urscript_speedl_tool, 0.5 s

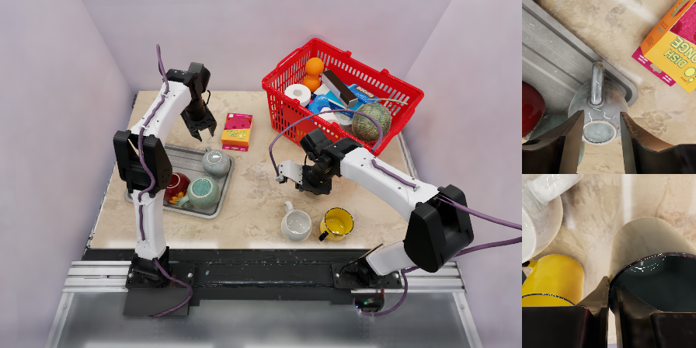R 174 747 347, -19 98 7, 11 -5 99, 6. L -189 722 549, -8 97 21, 86 -4 50, 36. Camera 855, 0 88 48, 100 0 0

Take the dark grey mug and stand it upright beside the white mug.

speedl(in_tool([-0.001, 0.000, 0.000, -0.01, 0.00, 0.00]), a=5) # right
rq_move(254) # right
speedl(in_tool([-0.001, 0.001, 0.000, 0.00, 0.00, 0.01]), a=5) # left
rq_move(150) # left
